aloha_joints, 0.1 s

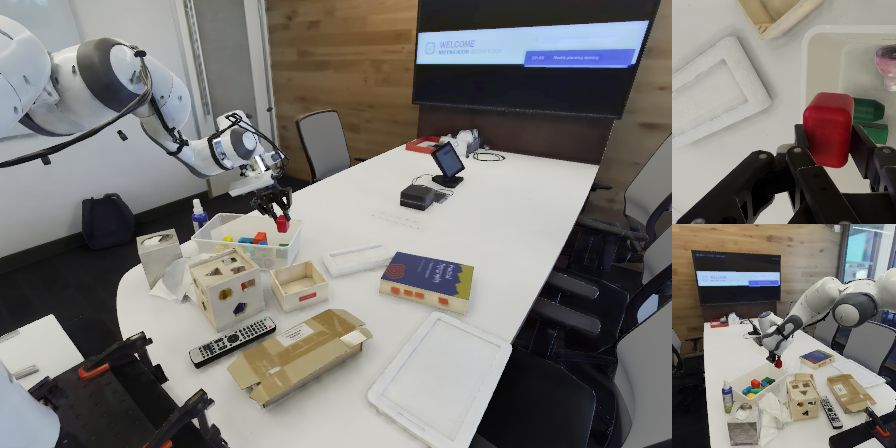R joints 36 66 -18 -65 -6 134 3, 733 264 169, 21 -28 -94, -44 83 -35, 36. Camera 79 -489 643, 69 57 -45, 63 -78 -2
[0.630, 1.156, -0.314, -1.140, -0.102, 2.331, 0.049, 0.41]

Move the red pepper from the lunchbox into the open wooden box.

[0.648, 1.023, -0.338, -1.306, -0.070, 2.299, 0.157, 0.00]
